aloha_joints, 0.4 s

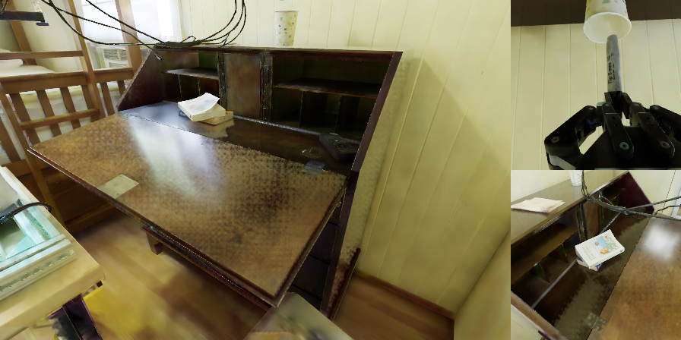R joints -16 25 5 -77 27 164 -30, 865 -186 493, 89 -3 -45, 4 100 2, 20. Camera -9 -693 285, 72 50 -47, 57 -82 1
[-0.278, 0.439, 0.093, -1.347, 0.463, 2.870, -0.530, 0.23]

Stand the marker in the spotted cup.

[-0.310, 0.594, 0.156, -1.252, 0.487, 2.935, -0.611, 0.00]
